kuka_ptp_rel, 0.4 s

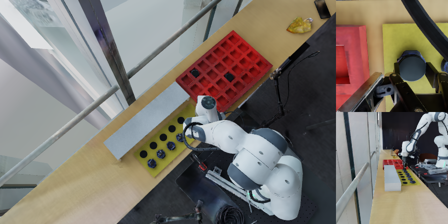R joints 35 28 -32 -137 40 158 -32, 480 -24 34, 0 0 -100, 0 100 0, 43. Camera 341 362 1466, 20 -19 -96, -67 -74 1

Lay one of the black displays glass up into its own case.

PTP_REL {A1 -0.13, A2 0.12, A3 0.09, A4 0.09, A5 -0.01, A6 0.08, A7 -0.02}
GRIP(56.1)
